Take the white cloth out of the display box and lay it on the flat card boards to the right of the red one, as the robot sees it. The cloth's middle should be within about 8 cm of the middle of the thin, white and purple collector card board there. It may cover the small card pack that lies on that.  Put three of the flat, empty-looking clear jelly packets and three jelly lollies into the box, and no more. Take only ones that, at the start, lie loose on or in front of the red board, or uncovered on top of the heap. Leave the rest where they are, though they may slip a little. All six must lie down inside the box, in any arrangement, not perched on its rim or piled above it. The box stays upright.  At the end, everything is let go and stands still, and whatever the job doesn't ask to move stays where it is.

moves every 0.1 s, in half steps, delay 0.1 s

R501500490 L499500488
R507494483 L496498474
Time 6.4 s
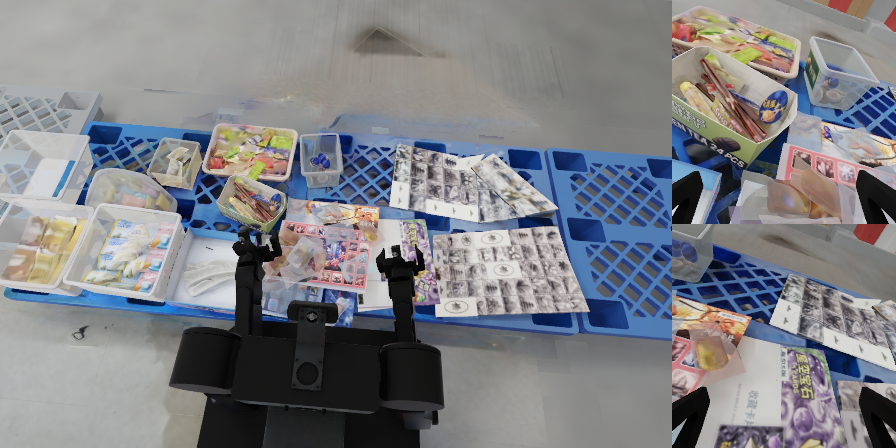C563 R557791379509534594596471501099e568787257 L444789390509534594596470501099e432791269

R512494455 L490500451
R521482434 L482500429e466488428
R549466436 L477498442498504504471e449486444
R568454450506500498500 L477494462497512512471
R602448470507500493500 L472488480493520515483
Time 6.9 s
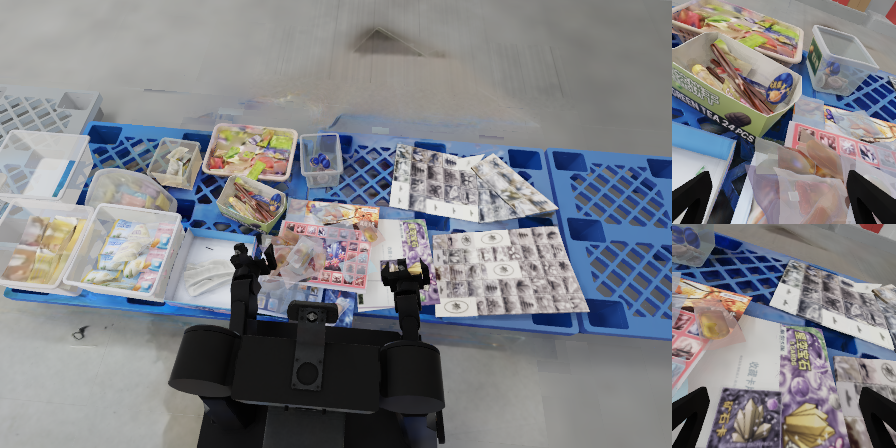C563 R563793368508537592596473502099e572783247 L442792379511537592596471500078e426789260

R617448481507500493500 L469488482489526519500
R631454484503502492500 L443492486488530527500
R631464484502502494500 L439494487486534527500
R633482481498502494500 L433496489486536529500
R641502481494504494500 L435500491484536529500
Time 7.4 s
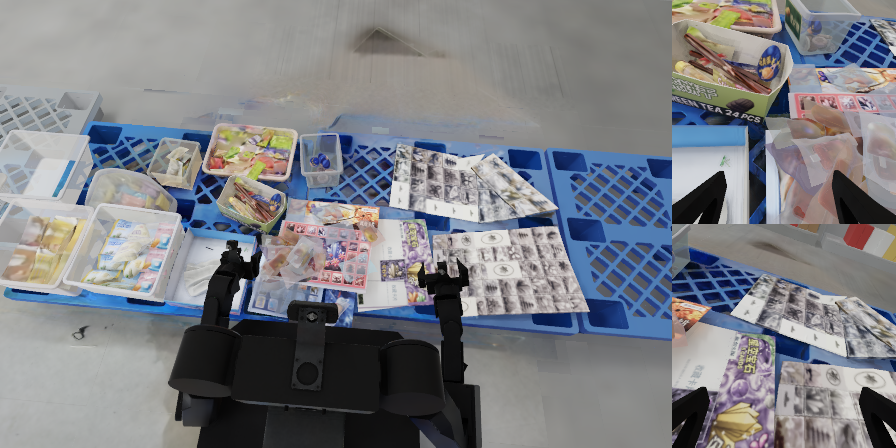C563 R589781363506531595596472503099e589772240 L435791375530550581595485474068e403783262

R629512480492508497500 L431506493482534531500
R611514481492508497500 L432504499482534529500
R575516486492506499500 L432502501484534529500
R559516489492506499500 L434506499482536529500
R538516493494504500500 L437510495480536528500
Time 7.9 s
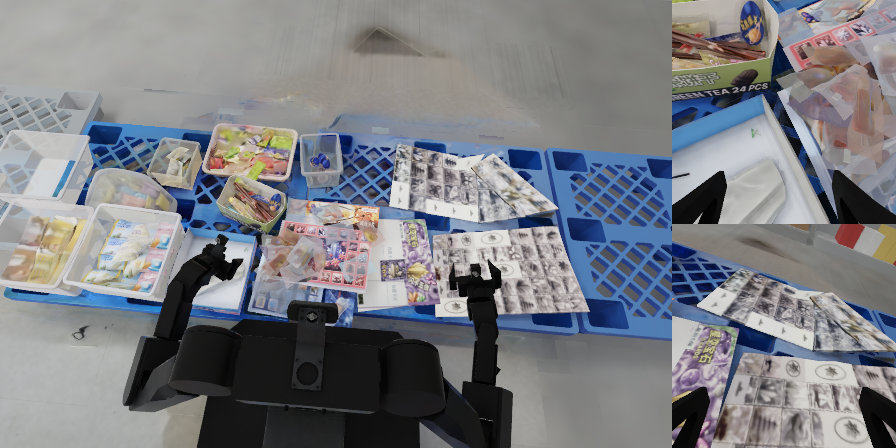C563 R609779361508531595596471502099e600763238 L423792372540568561584500446068e378768269

R529518492494504498500 L434510497482534528500
R523518492496504498500 L436510497480534528500
R521516492494504498500 L436510497480534530500
R522516494494504498500 L438510501482534529500
R522514494496504498500 L440512499480534528500
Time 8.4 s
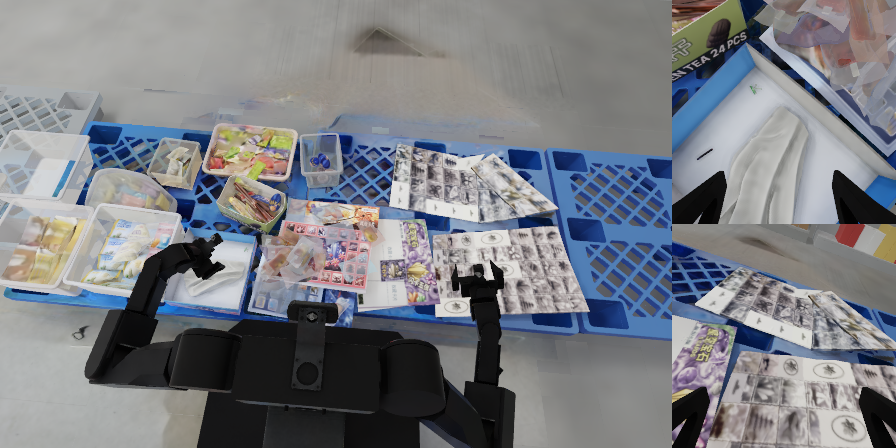C563 R611779361507532594596471502099e600762238 L409794369539587531555505417068e362748284

R518512495 L448514498482530524500
R510508497 L452512500484526523500
R504502500 L464512499487520517500
L474508504491514513500
L466514499495506508500
